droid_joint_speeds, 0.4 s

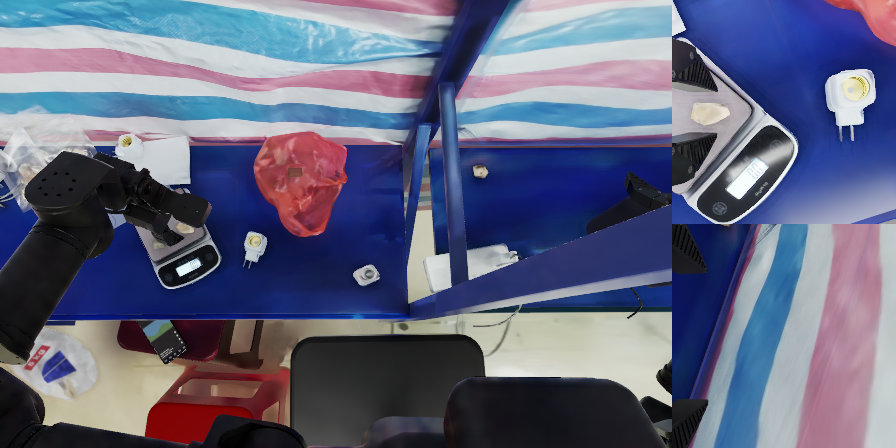R joints 2 -22 -34 -119 10 56 68, 484 -440 158, 75 32 -58, 38 -92 -2, 108. L joints 62 99 42 -92 -1 -9 -66, 378 476 71, 1 0 -100, -94 35 -1, 38. Camera 172 155 951, 23 0 -97, 0 -100 0

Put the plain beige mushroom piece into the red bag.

[0.00, 0.00, 0.00, 0.00, 0.00, 0.00, 0.00, 0.00, 0.06, 0.03, -0.03, 0.03, 0.01, 0.02, 0.10, 0.82]
